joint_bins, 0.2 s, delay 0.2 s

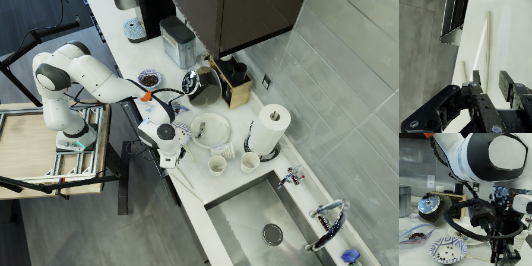R joints 14 18 -41 -120 16 134 19, 526 -243 87, 0 0 -100, 82 57 0, 30. Camera 625 -707 1307, 2 46 -89, 100 -6 0

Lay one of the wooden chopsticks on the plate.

121 143 133 140 139 128 117 85
